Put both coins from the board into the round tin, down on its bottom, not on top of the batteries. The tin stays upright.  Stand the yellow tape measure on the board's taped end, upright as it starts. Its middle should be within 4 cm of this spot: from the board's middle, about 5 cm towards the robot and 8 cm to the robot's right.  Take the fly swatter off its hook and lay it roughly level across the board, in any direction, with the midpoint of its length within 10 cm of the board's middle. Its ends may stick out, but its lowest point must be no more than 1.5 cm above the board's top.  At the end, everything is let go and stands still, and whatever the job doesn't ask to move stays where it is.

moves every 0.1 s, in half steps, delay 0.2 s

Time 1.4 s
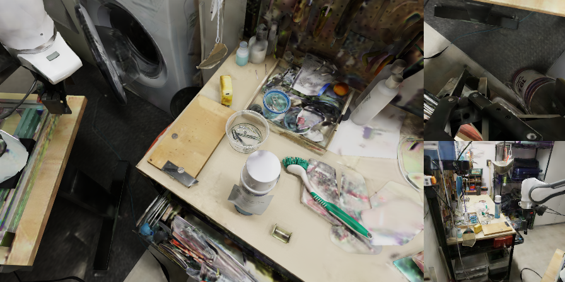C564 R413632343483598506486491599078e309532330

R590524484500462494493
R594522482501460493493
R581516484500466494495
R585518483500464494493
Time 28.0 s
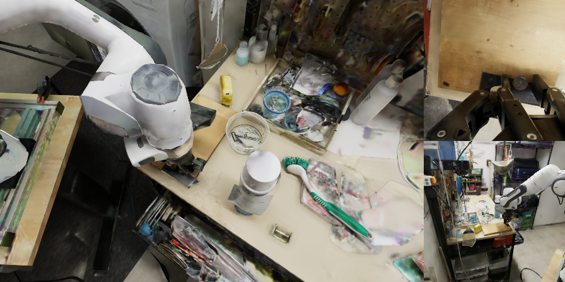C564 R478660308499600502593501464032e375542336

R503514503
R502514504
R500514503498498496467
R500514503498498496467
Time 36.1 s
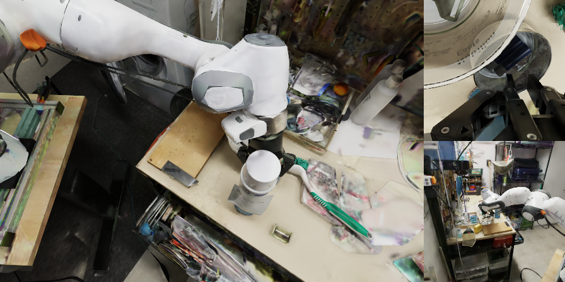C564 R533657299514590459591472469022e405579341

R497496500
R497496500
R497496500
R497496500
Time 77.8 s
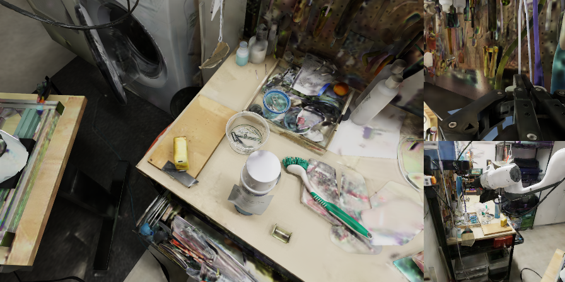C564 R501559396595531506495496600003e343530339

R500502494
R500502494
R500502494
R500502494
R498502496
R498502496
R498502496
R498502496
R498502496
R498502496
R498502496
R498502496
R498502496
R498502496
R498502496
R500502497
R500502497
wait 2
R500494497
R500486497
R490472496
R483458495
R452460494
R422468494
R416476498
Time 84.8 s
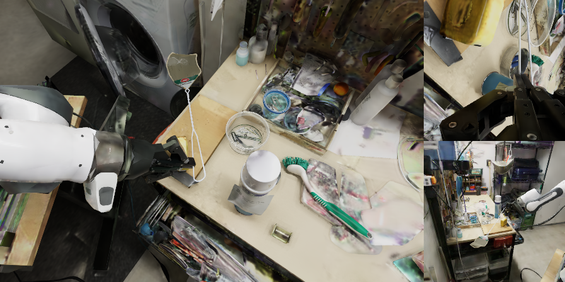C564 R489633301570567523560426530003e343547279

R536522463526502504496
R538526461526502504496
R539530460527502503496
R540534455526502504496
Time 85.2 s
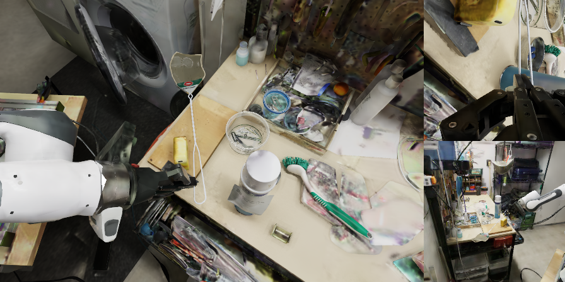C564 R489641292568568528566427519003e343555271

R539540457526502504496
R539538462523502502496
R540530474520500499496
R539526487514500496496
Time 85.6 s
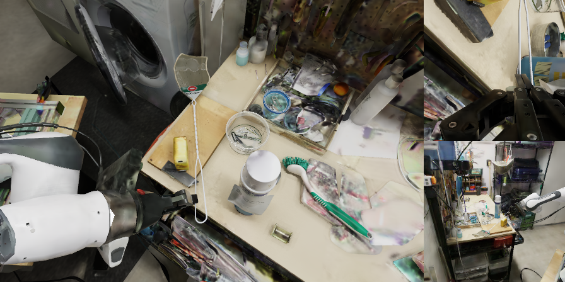C564 R490649284565568533570429508003e343563264

R537520495511498497496
R534516498507498495496
R533506500504498496496
R531502501503498494496
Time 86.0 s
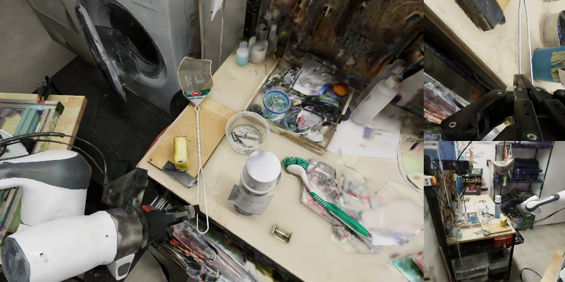C564 R491656282565567536571430503003e344569260

R531500501501498496496
R530500500500498494496
R531502498500498494496
R531502498500498494496
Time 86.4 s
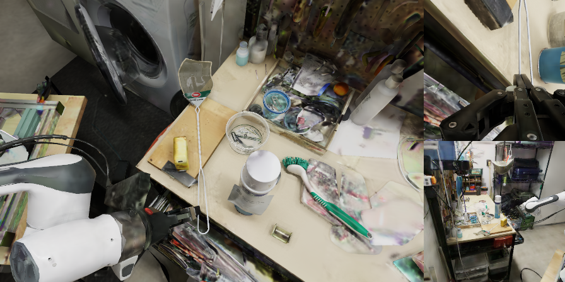C564 R491659282564567537572430502003e345571259

R530504500498498493496
R528502498498498493496
R528498498498498493496
R528496498498498493514
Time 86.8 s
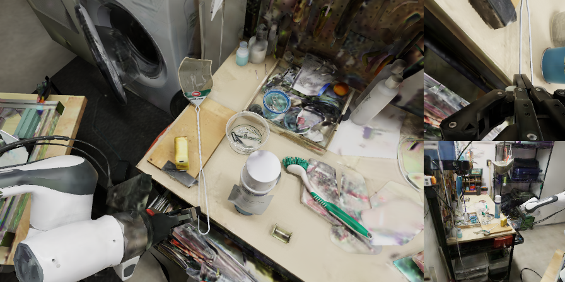C564 R491660282564567537572430502003e346572259

R528494498498498493510
R528494498498498493509
R528488498498498493500
R525488499500498494500
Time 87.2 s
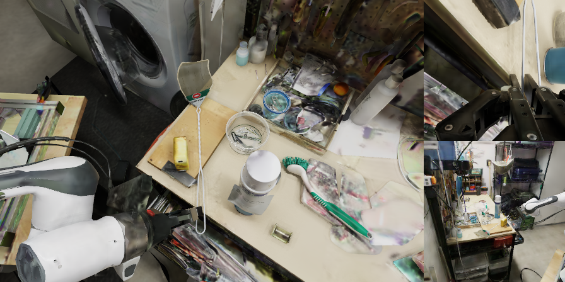C564 R491661282564567537571430503014e347573258

R520490499
R510492498
R504496498
hold
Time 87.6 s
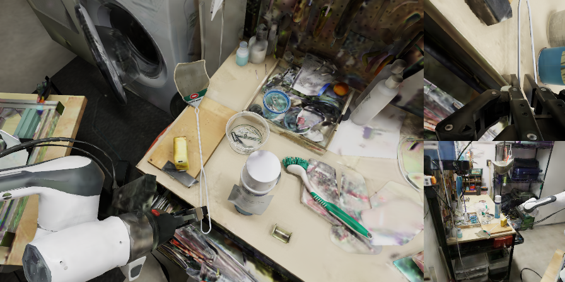C564 R495660282566565538570428503013e348574258

hold
R496500502
R496500502
R496500502
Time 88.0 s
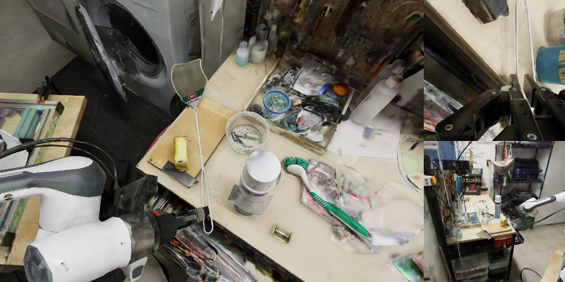C564 R495660282566565538569428503013e348574258

R496500502
R496500502
R496500502
R496500502
R496500502
R496500502
R496500502
R496500502
R496500502
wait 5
R496494499
R490490499
R479478497
R470468495
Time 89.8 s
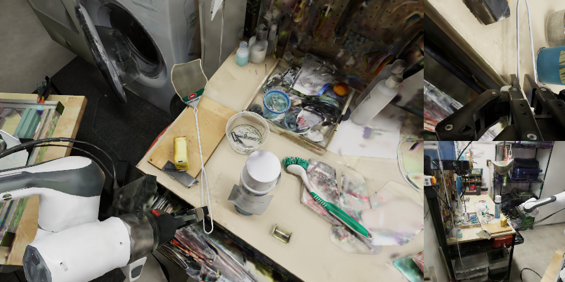C564 R494659282566565538569428503013e347574258

R460452488499500501513
R451442483499502501513
R446428476497502503527
R443422473496502504518
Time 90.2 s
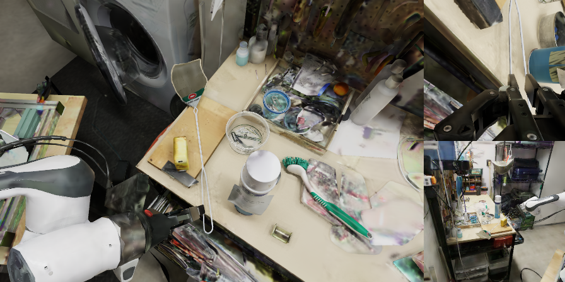C564 R491653281567563539568427502025e341572258

R442418472495500506533
R443418473495500506525
R458446481495502506517
R474476490496502504508
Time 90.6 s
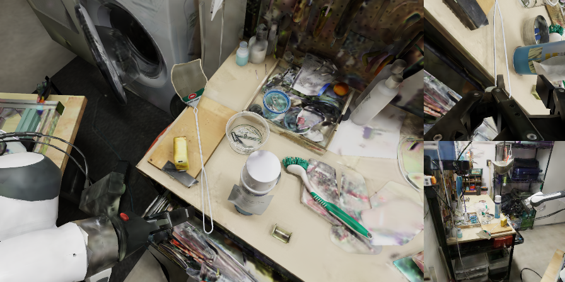C564 R484639277567563539568426502051e331568260

R487500499497502506500
R496510504
R500508503
R501508499
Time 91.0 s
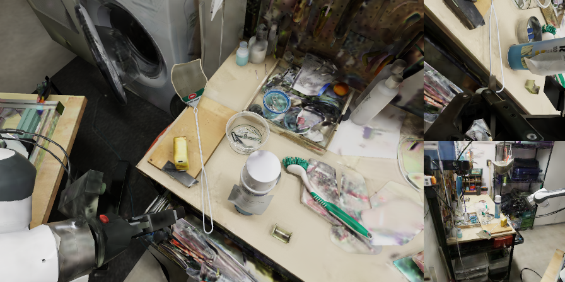C564 R480635275567564539568427503060e326565262

R503506497
R503506497
R504504498
R504504498
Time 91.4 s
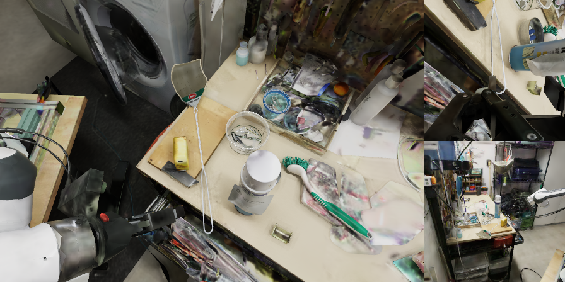C564 R480635276566564538569428503060e326564262

R503504497
R504504496
R503502494
R504498496
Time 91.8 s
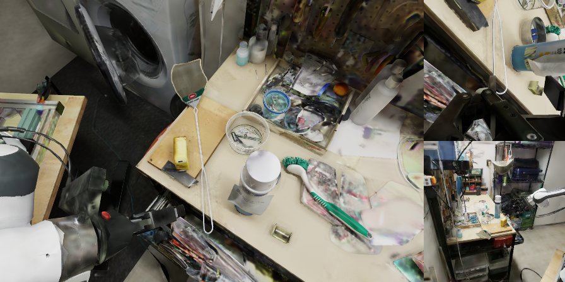C564 R480636276565566538570429503060e327563263

R504496496
R504496498
R503496500
hold
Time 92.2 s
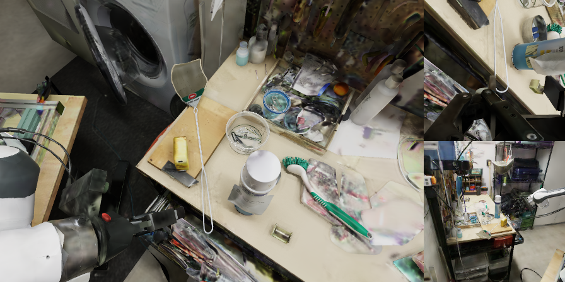C564 R480636275565566537570429503060e327563263

hold
hold
hold
hold
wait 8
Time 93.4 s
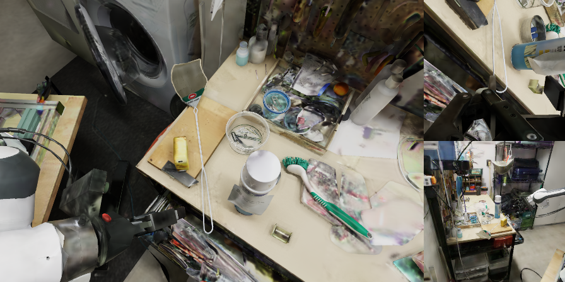C564 R480636275566565538570428503060e327563263

done
